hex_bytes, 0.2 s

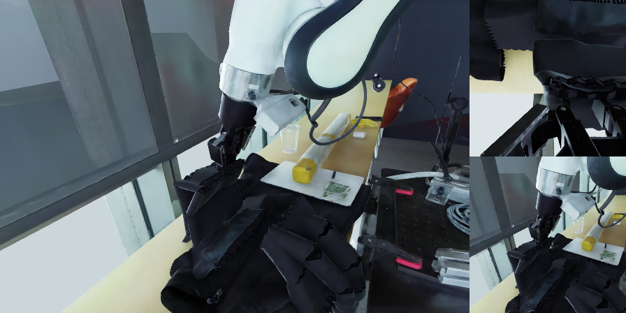R -38 224 451, -28 94 19, -53 1 -85, 31. Camera 444, -4 41 91, 100 9 0

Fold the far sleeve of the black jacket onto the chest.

84C8087F58067FB7FCFFF
